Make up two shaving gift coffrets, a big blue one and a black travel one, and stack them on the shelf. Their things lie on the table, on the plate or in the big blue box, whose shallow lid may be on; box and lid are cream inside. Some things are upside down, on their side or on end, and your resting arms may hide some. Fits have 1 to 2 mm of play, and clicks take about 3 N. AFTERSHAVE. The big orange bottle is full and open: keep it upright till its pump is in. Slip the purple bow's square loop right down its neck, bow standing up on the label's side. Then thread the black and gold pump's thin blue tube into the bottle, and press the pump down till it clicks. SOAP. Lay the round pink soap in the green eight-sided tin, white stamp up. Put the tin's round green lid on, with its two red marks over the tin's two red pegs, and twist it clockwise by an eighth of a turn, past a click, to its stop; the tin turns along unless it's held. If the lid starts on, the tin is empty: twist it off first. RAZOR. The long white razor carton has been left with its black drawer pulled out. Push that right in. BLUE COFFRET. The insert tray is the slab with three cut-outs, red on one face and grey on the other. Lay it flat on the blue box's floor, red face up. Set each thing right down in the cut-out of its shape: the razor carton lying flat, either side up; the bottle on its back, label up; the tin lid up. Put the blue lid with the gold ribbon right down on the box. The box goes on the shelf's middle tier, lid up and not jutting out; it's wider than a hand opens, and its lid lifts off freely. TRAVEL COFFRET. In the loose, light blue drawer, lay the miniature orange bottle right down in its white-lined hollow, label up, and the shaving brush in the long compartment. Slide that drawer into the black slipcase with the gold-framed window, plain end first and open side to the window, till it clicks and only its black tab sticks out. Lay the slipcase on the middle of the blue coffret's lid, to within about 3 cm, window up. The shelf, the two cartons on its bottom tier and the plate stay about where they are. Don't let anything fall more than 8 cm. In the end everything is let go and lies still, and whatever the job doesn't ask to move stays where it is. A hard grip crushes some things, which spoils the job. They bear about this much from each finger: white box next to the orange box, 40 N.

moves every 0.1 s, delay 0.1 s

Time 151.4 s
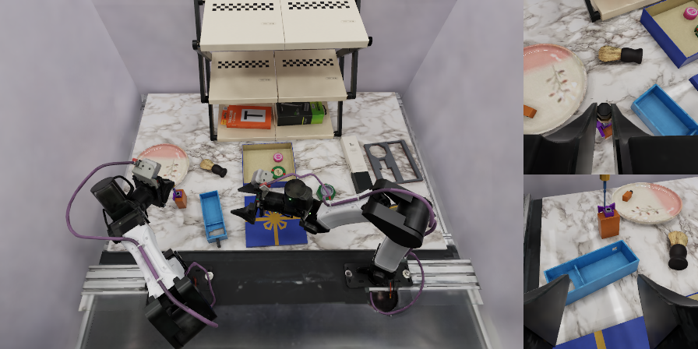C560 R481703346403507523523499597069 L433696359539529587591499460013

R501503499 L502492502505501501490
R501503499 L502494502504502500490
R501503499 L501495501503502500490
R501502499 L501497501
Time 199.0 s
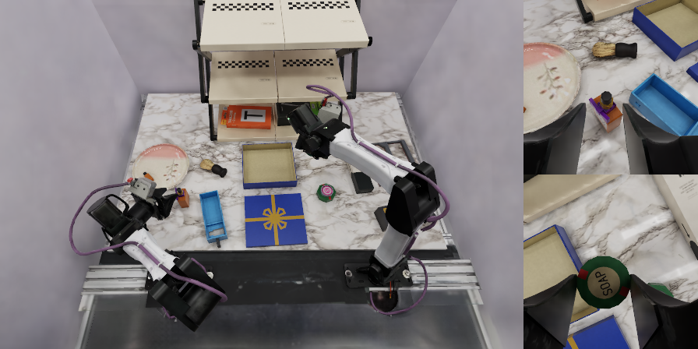C560 R549702393527572564591502459053 L431704354545517587589498454037

R526561506506517501490
R517561506505514500490
R510550506504510499490
R507539505503507498490
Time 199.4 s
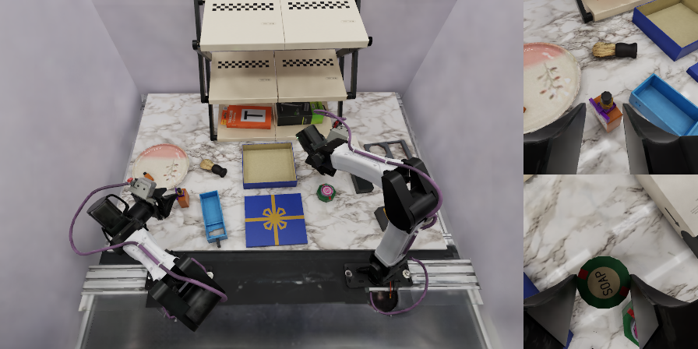C560 R558724390536573558585500447053 L431704354545517587589498454037

R505521506504505498490
R505510506505504498490
R506505505504504497490
R507503502503504497490
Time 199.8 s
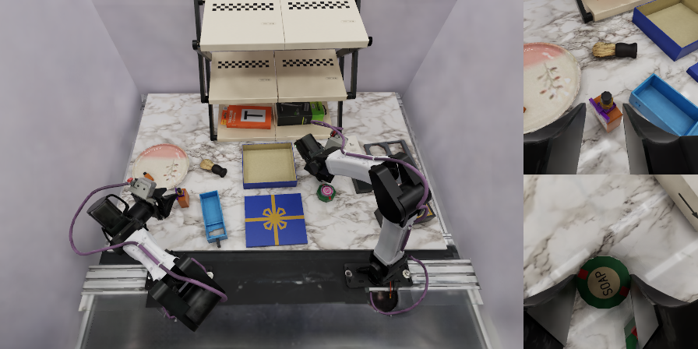C560 R558733390537573557584500446053 L431704354545517587589498454037

R507502502502504496490
R507501502502504497490
R508501501502504496490
R507500501502504496490
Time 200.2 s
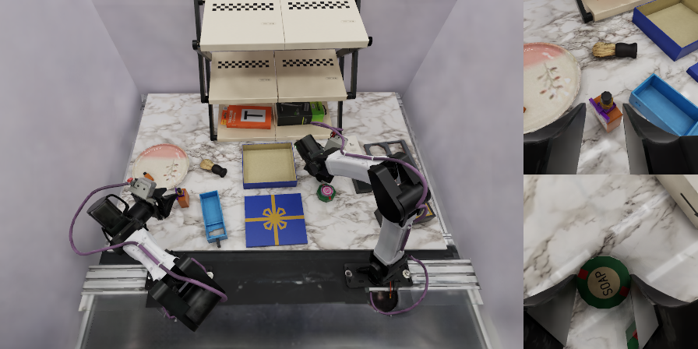C560 R558733391537573558584501445053 L431704354545517587589498454037

R507501500502503496490
R507500500501503497490
R505500499
R503500499
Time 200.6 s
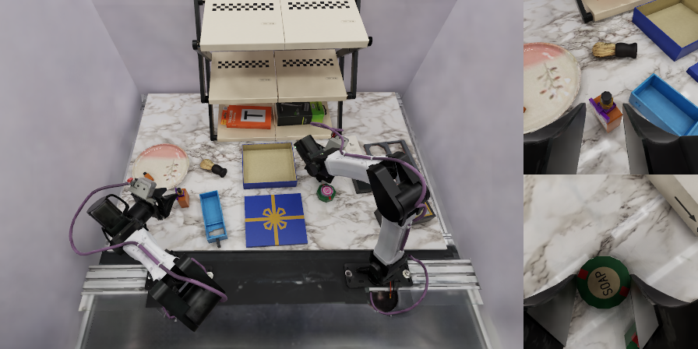C560 R560733391540571558582500443053 L431704354545517587589498454037

R502500499
hold
hold
hold
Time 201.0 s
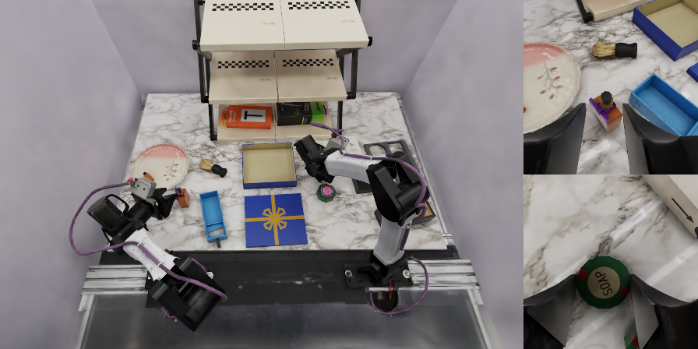C560 R560733391541571558582500442053 L431704354545517587589498454037

hold
R500500499499500500520
R500500499499500500520
R500500500500500500517
hold
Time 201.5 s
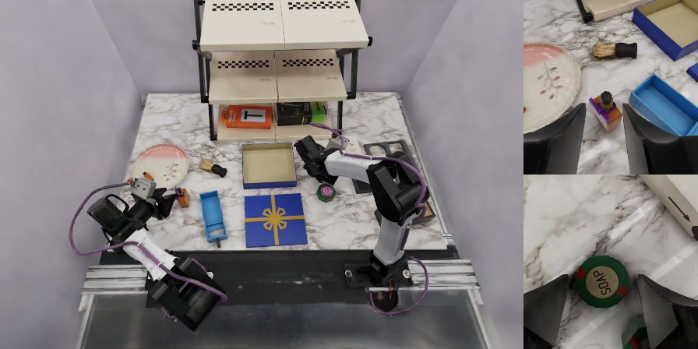C560 R560734391541571557582499442071 L431704354545517587589498454037

R498499502
R498499502
R498499502
R499497496499500500500
R499495491498500499500
R495486488496497498500
R491476486494493498500
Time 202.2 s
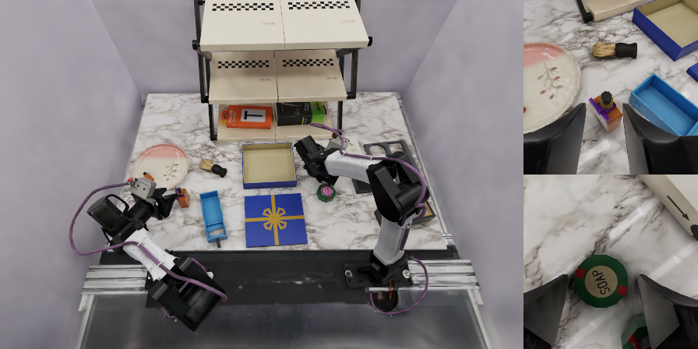C560 R561734390542571557581499442071 L431704354545517587589498454037

R499464487489483500500
R504454490487474503500
R524448496486469507500
R544449501486469508500
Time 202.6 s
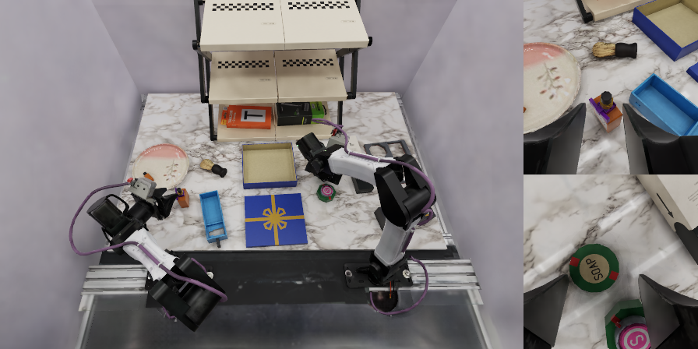C560 R562728387537576553587492451071 L431704354545517587589498454037

R558462500485468506500
R561475496484467505500
R556483495485465505500
R552484497486465506500
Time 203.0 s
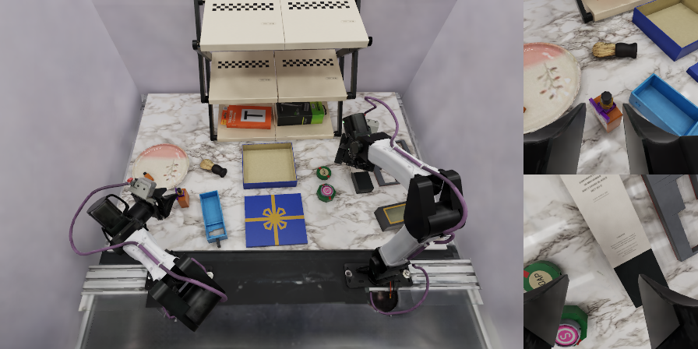C560 R585719387524585546594491467071 L431704354545517587589498454037

R555484500488464508500
R559487502488463508500
R563499504486465508500
R563509504484466507500
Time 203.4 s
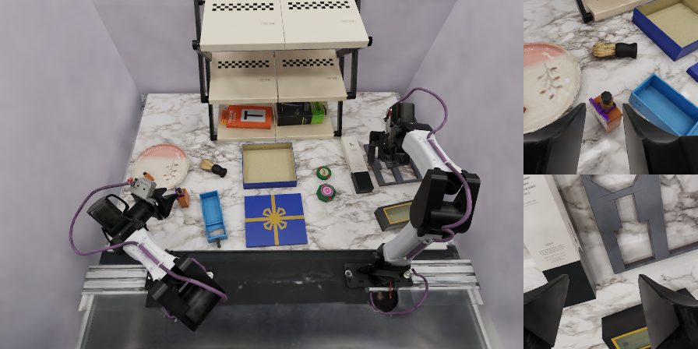C560 R609715387512592537599492488071 L431704354545517587589498454037

R547514510489472507500
R532515516495478506500
R508513513499484506500
R494510511501487505500
